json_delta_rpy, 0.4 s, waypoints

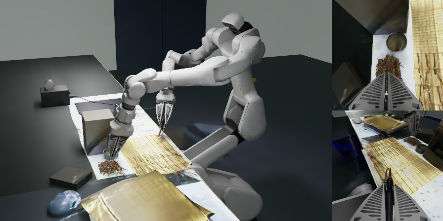R 352 -56 80, 34 63 -70, 88 -47 0, 22. L 675 196 70, 27 -22 -94, -96 -4 -26, 4. Camera 975 1683 816, -32 -88 -34, -94 35 0

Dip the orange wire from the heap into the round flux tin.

{"right": {"position": {"x": 0.0, "y": -0.3, "z": -0.2}, "grip": 0.00}, "left": {"position": {"x": 11.2, "y": 34.4, "z": -6.1}, "rotation": {"roll": -4.7, "pitch": -4.3, "yaw": -9.5}, "grip": 0.05}}
